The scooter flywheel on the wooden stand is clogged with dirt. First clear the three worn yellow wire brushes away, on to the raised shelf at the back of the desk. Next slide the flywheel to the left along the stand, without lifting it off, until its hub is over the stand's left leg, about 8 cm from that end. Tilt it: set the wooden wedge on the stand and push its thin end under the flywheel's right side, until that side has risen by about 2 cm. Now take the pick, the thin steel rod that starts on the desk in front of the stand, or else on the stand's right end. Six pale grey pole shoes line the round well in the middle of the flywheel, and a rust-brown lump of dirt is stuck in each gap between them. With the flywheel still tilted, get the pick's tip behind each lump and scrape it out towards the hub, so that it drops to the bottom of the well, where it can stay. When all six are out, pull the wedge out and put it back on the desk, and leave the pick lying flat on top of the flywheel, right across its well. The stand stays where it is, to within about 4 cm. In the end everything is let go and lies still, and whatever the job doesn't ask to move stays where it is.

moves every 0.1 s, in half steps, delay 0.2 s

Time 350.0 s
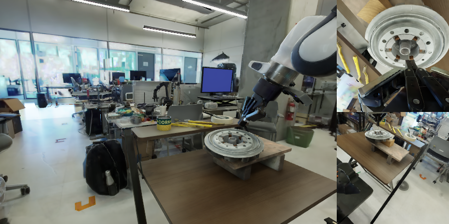C511 R566540393467589531485528405003e638412303

R469554483491510522497
R482550493492506514497
R492538500494504508497
R496530504496504504497
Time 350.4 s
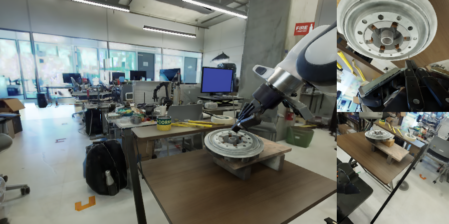C511 R557543385451582530475520405003e645417309

R496522506
R494518506
R494518506
R494518506
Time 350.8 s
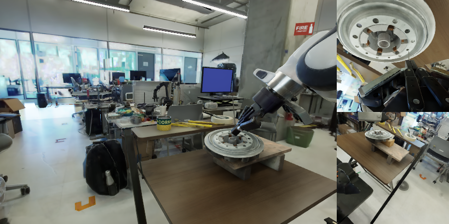C511 R557545385450582530474518405003e646420311

R494518506
R496516506
R498510504
R500506504
hold
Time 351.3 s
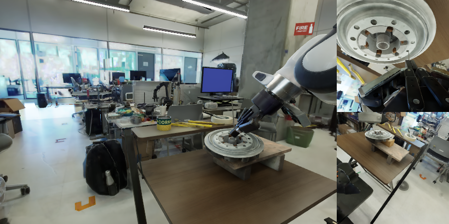C511 R557547385449581529473517405003e646421312

hold
hold
hold
R502498498
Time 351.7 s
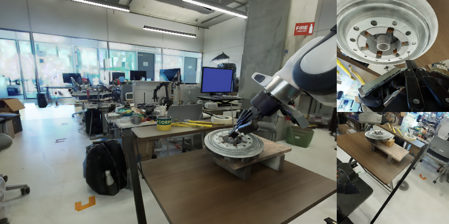C511 R556548385449581529472517405003e645422313

R504496498
R502496498
R502496498
R502496498
R502496498
R502496498
R502498498
R502498496
R504500496
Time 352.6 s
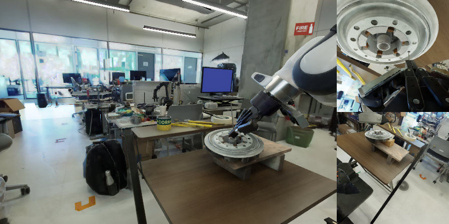C511 R556547386450581529472517405003e645422313

R504502496
R504502496
R504502494
R502502494
R502500496
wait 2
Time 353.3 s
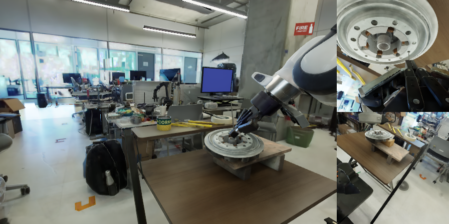C511 R556547386450581529472517405003e645422313

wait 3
R502504500
R502508500
R504512502
R504516502
R504518504
R500518504
R496516504
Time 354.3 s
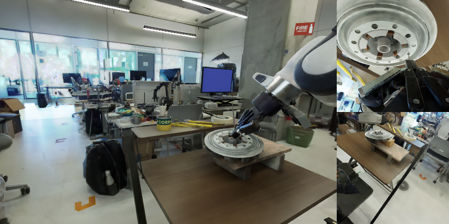C511 R558548385450582529472517406003e645421312

R492514502
R490512502
R490512502
R490512502
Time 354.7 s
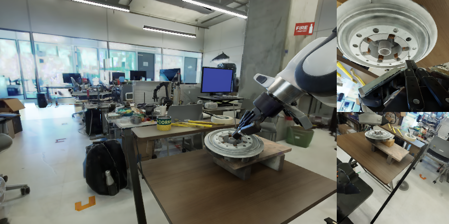C511 R559549385451582529471517406003e645421312

R490512502
R490510504
R492506506
R492502510
R494500510
R496498508
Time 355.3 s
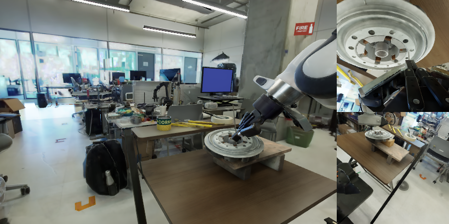C511 R558550384451582529472516405003e645422313

R498498506
hold
hold
hold
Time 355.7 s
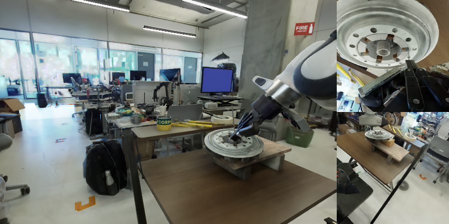C511 R558550386450581529472517405003e645423314

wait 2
R502504498
R502506500
R502512500
R502518502
R502518502
R500518504
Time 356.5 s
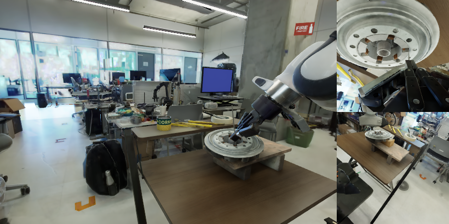C511 R558551386450582529472517405003e646424314

R500512504
R498508504
R498504502
hold
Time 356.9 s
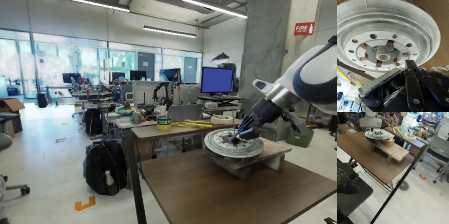C511 R558553386450582529472517405003e645425315

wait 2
R500500506
R500500512
R503500518
R503502522
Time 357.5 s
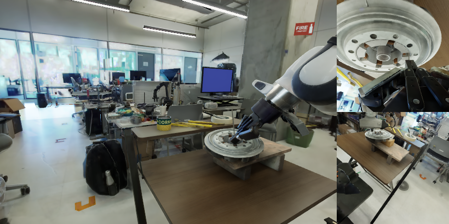C511 R558553386450581529472517405003e645426316

R505502526
R507500530
R509498536
R511498538
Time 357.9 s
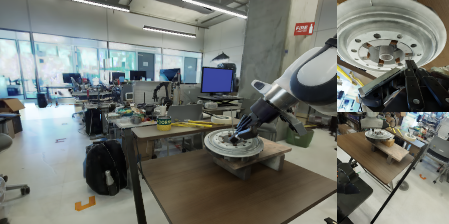C511 R558553388450581530472518406003e645427316

R513498534
R511500526
R508504510
R506504500
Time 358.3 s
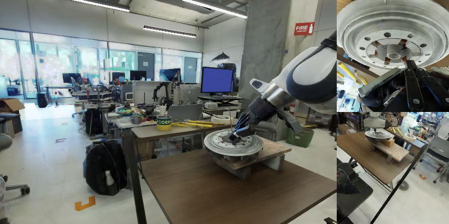C511 R558552392450581531472519406003e646427317

R506504496
R506504496
R506500496
R504498498
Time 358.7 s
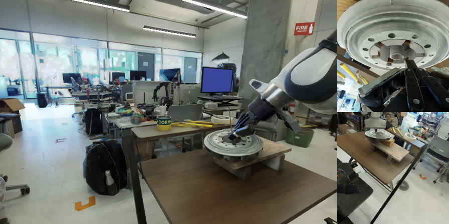C511 R558553393450581531472518406003e646428317

R500496498
R496496496
R496496496
R496498496
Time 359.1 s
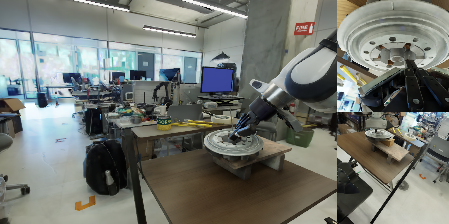C511 R559553393450582529472517405003e647428317

hold
hold
hold
hold
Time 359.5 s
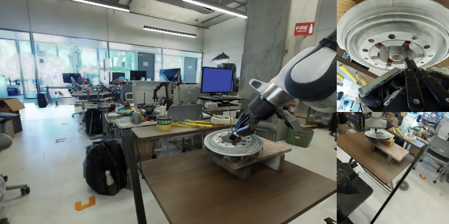C511 R559553393450581529472517405003e647428317

R500490498
R496478496
R484468506
R476458517498500496497
R475460539494502494497
R476462557494502492497
R494470570492504492497
